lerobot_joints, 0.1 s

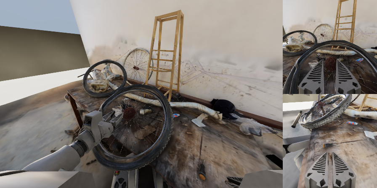R joints -162 -9 62 -141 26 -4 62, -21 -350 90, 50 45 -74, 65 -76 -2, 16. L joints 133 8 -14 -169 -14 31 -11, 251 175 222, 93 -26 -26, -27 -96 1, 50. Base. Camera -117 26 578, 86 0 -50, 0 -100 0
{"right_j1.pos": -161.9, "right_j2.pos": -8.6, "right_j3.pos": 62.3, "right_j4.pos": -141.4, "right_j5.pos": 25.7, "right_j6.pos": -3.5, "right_j7.pos": 62.0, "right_grip.pos": 13, "left_j1.pos": 133.0, "left_j2.pos": 8.5, "left_j3.pos": -13.9, "left_j4.pos": -169.2, "left_j5.pos": -14.4, "left_j6.pos": 31.1, "left_j7.pos": -10.7, "left_grip.pos": 42, "forward.pos": 0.0, "left.pos": 0.0, "turn_left.pos": 0.0}

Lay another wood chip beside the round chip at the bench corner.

{"right_j1.pos": -162.6, "right_j2.pos": -2.0, "right_j3.pos": 60.5, "right_j4.pos": -139.1, "right_j5.pos": 26.3, "right_j6.pos": -1.3, "right_j7.pos": 61.2, "right_grip.pos": 12, "left_j1.pos": 133.0, "left_j2.pos": 8.5, "left_j3.pos": -13.9, "left_j4.pos": -169.2, "left_j5.pos": -14.4, "left_j6.pos": 31.1, "left_j7.pos": -10.7, "left_grip.pos": 42, "forward.pos": 0.0, "left.pos": 0.0, "turn_left.pos": 0.0}
